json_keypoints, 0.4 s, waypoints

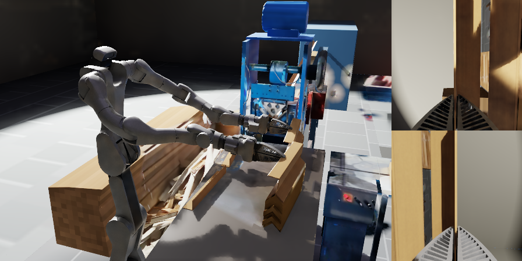R 660 -226 214, 99 -14 -7, 7 -1 100, 3. L 645 241 173, 100 -3 -7, -7 0 -100, 4. Base. Camera 789 -1664 840, -31 89 -34, 95 33 0
{"right": {"points": [541.8, -209.1, 222.6, 659.5, -225.7, 202.0, 661.2, -225.8, 225.4]}, "left": {"points": [525.5, 244.9, 181.1, 644.3, 241.5, 160.8, 646.0, 241.4, 184.2]}, "base": [0.0, 0.0, 0.000]}

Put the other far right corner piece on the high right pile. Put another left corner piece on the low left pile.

{"right": {"points": [544.6, -211.1, 203.9, 662.7, -227.8, 187.2, 663.8, -227.9, 208.8]}, "left": {"points": [528.3, 248.9, 159.5, 647.7, 244.7, 143.5, 648.6, 244.6, 164.5]}, "base": [-0.3, 0.0, 0.001]}
